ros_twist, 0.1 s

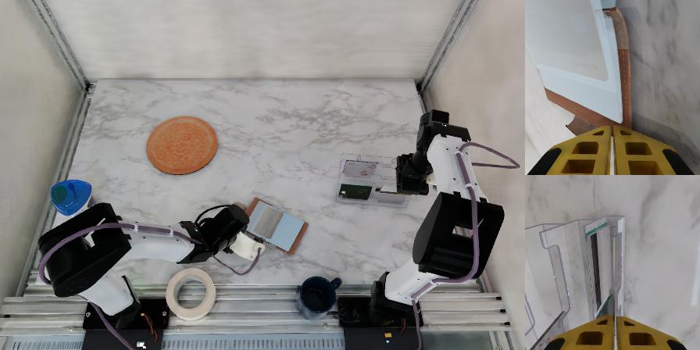R 287 -378 112, 9 1 -100, -99 12 -9, 0. L 227 40 13, 56 -33 -76, -60 46 -65, 0. Camera -164 -6 944, 51 -2 -86, -1 -100 1

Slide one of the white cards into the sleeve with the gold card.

right_twist: {linear: {x: 0.000, y: 0.000, z: 0.000}, angular: {x: 0.00, y: 0.00, z: 0.00}}
right_gripper: {position: 0.000}
left_twist: {linear: {x: -0.013, y: -0.021, z: 0.000}, angular: {x: 0.00, y: -0.01, z: -0.02}}
left_gripper: {position: 0.000}
